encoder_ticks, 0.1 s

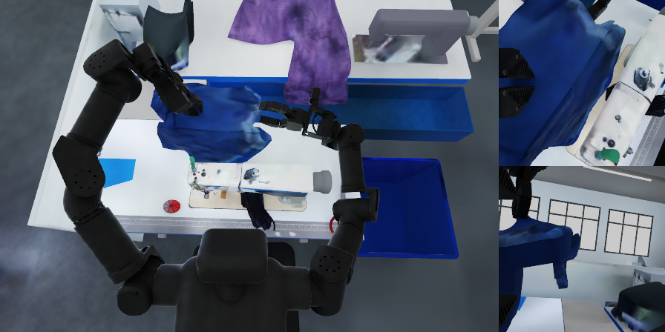R joints -48 -33 21 -63 -143 69 -16, 566 -61 327, 25 97 -2, 9 -4 -100, 108. L joints 51 152 56 -56 44 -40 -84, 531 132 401, 8 -32 -95, -47 82 -32, 10. Camera 68 -50 1209, 31 1 -95, 0 -100 -1
1498,1674,2285,1330,421,2832,1862,108,2632,3778,2684,1409,2550,1596,1090,10

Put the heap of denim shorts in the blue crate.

1491,1686,2291,1336,429,2829,1864,108,2632,3778,2684,1410,2550,1596,1090,0
